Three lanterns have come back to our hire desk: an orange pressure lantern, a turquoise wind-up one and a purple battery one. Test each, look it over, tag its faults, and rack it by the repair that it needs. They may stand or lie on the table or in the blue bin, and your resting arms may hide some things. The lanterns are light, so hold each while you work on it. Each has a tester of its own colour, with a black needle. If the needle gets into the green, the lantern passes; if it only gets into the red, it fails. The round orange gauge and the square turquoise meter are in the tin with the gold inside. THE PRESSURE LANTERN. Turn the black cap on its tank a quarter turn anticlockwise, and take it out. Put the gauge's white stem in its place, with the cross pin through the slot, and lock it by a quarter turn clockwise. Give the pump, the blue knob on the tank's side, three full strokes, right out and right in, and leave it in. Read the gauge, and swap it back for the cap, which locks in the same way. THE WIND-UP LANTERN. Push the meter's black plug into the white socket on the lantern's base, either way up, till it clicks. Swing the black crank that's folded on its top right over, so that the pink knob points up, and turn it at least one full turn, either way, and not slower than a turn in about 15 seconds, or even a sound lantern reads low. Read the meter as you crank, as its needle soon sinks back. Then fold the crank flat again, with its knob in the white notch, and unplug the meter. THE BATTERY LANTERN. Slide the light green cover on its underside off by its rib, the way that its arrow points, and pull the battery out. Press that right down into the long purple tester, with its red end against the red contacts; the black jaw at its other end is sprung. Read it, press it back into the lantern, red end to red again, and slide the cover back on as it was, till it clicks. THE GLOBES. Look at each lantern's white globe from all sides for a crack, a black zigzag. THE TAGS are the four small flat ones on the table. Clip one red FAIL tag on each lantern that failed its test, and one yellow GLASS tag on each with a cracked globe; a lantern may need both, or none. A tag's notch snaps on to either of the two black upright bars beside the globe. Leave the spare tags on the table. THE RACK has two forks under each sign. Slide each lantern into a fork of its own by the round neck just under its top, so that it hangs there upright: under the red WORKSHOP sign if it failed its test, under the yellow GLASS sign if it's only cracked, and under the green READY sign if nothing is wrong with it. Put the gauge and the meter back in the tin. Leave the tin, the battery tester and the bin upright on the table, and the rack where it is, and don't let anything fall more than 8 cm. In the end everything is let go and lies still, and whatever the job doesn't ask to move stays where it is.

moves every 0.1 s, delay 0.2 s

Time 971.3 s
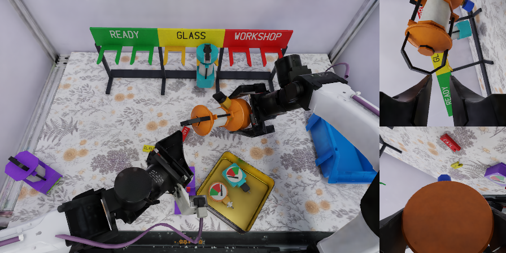C560 R531640340442578523523542412087 L498621313564527572471595491026

R493477515512503502490 L500498500
R495477514511503503490 L500497500
R498477513510503503490 L500497500
R499476512509503503490 L500497500
R499476511509502503490 L500498500
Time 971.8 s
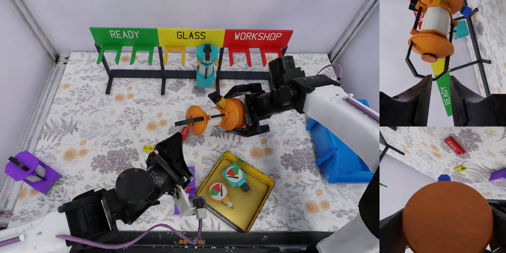C560 R528641342443578525522544413087 L498622313564528572470595490026

R499476511509502503490 L500498501
R499476510509502503490
R499479508508501503490
R500485506505501502490
R500493504
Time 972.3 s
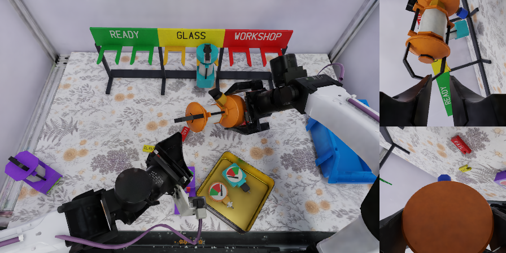C560 R528638343442576530520549415087 L498622312564528572470595490026

R500500503
R500501503
R500501502
R500501502
R500501502
R500502501
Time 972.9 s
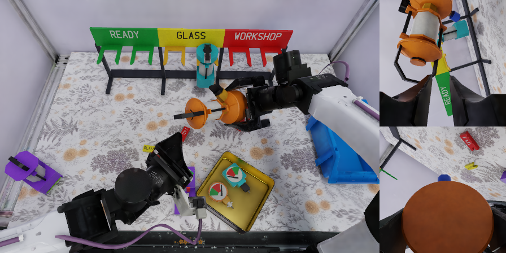C560 R528635344442574533519552417087 L498622312564528572470595490026

R500503501
R500505499
R500505499
R500505499
R500503499
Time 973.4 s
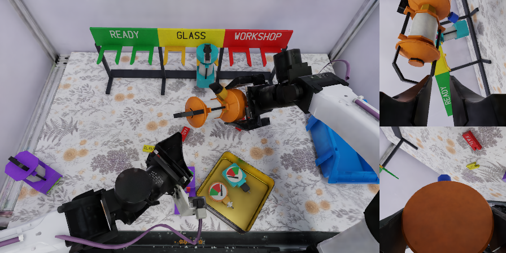C560 R528634345442574534519553417087 L498622312564528572470595490026

R500502499
hold
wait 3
R499499500500500501490 L500497503498497495500
R498498502499500502490 L500495506497495491500
R498496504498500503490 L500492510495491485500
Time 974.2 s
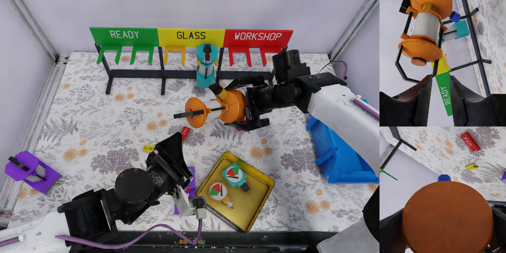C560 R528635345442574533519552417087 L498622312564528572470595490026

R497495505498501504490 L500490514494488481500
R497494506497501505490 L499490517493486479500
R498493506497502506490 L498487519493485476500
R498491508496502506490 L497484519493485474500
R498491509496502507490 L497483520494484473500
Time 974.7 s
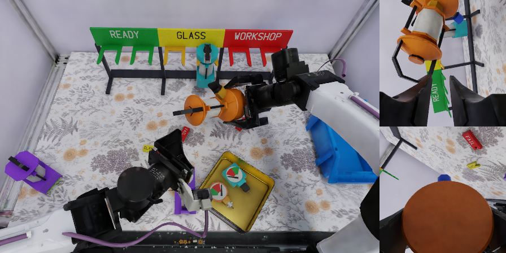C560 R527635346440574532518551416087 L498621315562523575487597482026

R497490509495502507490 L497484520494485473500
R496491508495502508490 L497485519494485473500
R496491508494502508490 L496485519494485473506
R496490508494502508490 L497485519494485472506
R497490508494502508490 L497485519495486472512
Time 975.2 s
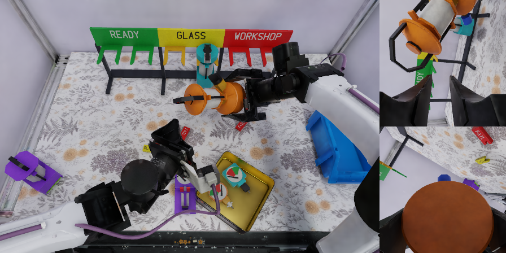C560 R526633350436571531513549414087 L497617320554513583518595474027

R497490508494502508490 L497487519495486472508
R497491506493502508490 L497488518495487472512
R497491505493502508490 L498488517496488472507
R497492504493501508490 L499488516496488471512
R498492503492501508490 L499489515496489471507
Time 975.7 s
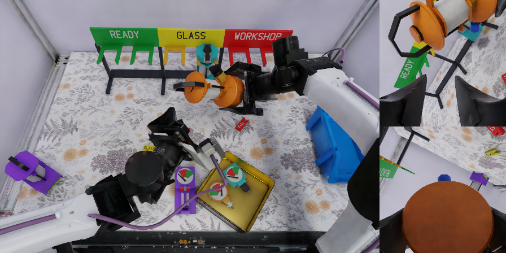C560 R525630354432568529507545411087 L497614326543504590549582473042

R499493502492501508490 L500490514496489471511
R500493500492501508490 L501490514496490471506
R500495498492501508490 L503491513496491471511
R500495497492500508490 L504493512496491471507
R500495496492500507490 L505495510496492471511
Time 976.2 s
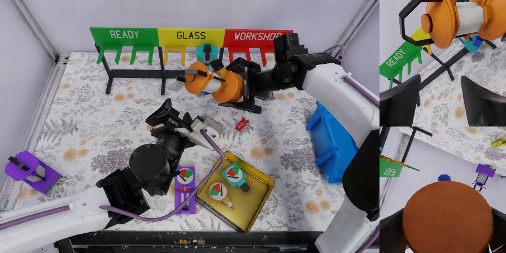C560 R525629356429565525503539408087 L498610330533496594576560476057

R501496494492500507490 L506496509496493471507
R502497492491500507490 L508497507496494471512
R503498490491500507490 L511497506496494471508
R503501488490500507490 L514499503496495471513
R504503486490500507490 L516501502496496471508
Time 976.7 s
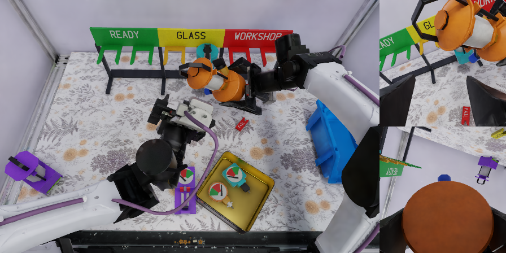C560 R525628355425563522500533405087 L499608333523492597593530481073

R504507482489500506490 L520503497496498472513
R505510478488500506490 L524504494496499472508
R506510476488500506490 L527505491495500472514
R507506475489500506490 L529506490495500472509
R507502475490500506490 L530508488494501472507
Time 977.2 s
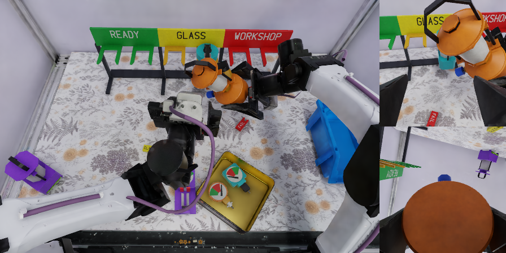C560 R527631353423561518497525403087 L504608333515490598599496484091

R506499474491500507490 L531509488494501472500
R505496473492500507490 L529510488494501474500
R504493474493500507490 L526509490495500476500
R503490477494500507490 L523509492496500480500
R502487481496500506490 L516507495497500487500
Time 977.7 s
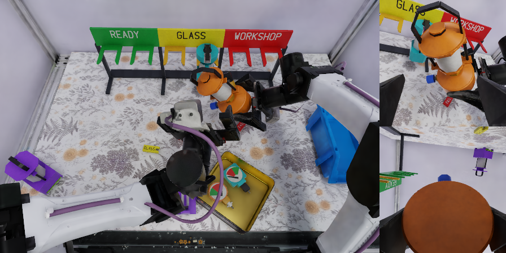C560 R530637348422561512495514401087 L514610329513490599591463484098

R502489481496500506490 L513506500497500491500
R501490481496500505490 L511505503498500494500
R501491481495500505490 L513505505498500495500
R501491482495500505490 L513509506498500497500
R502490483496500506490 L512510507497500498500
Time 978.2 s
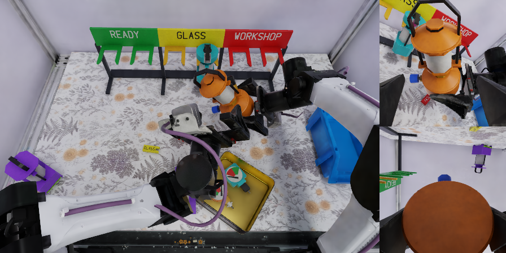C560 R531637345420560511494510401087 L519610328512490599583446485098

R502491482495500506490 L511509508497500498500
R501491483496500505490 L509508507
R500489484497500505490 L507510505498500502500
R499489485497499505490 L505514504498500505500
R499488486497499505490 L504514504498500506500
